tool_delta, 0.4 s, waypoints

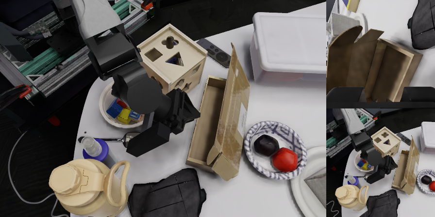R 71 476 226, 75 61 -25, -65 75 -10, 16. Camera 582, 0 89 45, 100 0 0

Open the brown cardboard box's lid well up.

R553512541509521504499
